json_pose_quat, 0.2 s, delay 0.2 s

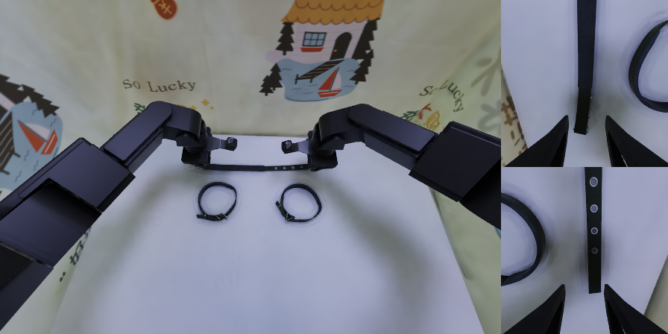R 554 -157 68, 9 1 -100, 100 -1 9, 41. L 565 166 74, 12 -2 -99, -99 2 -12, 38. Base. Camera 217 23 630, 50 1 -87, 0 -100 -1
{"right": {"position": [0.554, -0.157, 0.068], "rotation": [0.028, 0.711, 0.701, 0.035], "gripper": 0.041}, "left": {"position": [0.565, 0.166, 0.074], "rotation": [0.037, -0.698, 0.713, -0.048], "gripper": 0.038}, "base": [0.000, 0.000, 0.000]}

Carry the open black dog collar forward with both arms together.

{"right": {"position": [0.555, -0.157, 0.067], "rotation": [0.031, 0.712, 0.701, 0.035], "gripper": 0.042}, "left": {"position": [0.563, 0.170, 0.068], "rotation": [0.039, -0.699, 0.713, -0.039]}}
